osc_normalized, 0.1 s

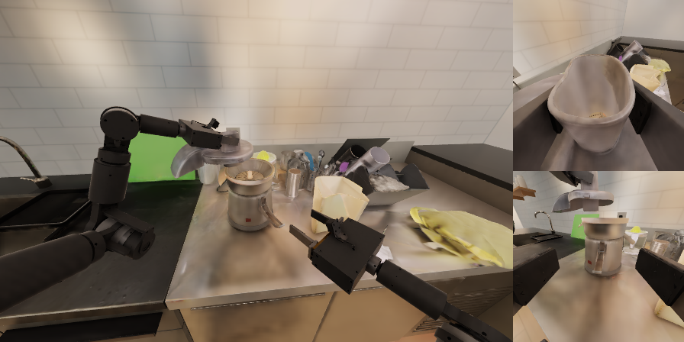R 496 -54 201, 64 76 -9, 77 -64 0, 86. L 677 211 361, 68 -65 -33, -69 -72 -1, 44. Base. Head 11 28. Camera 141 15 544, 86 17 -48, 20 -98 1

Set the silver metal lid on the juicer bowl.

[0.000, 0.000, 0.000, 0.000, 0.000, 0.000, -1.00, 0.000, 0.000, 0.000, 0.000, 0.000, 0.000, 1.00, 0.028, -0.010, -0.013, 0.000, 0.000]
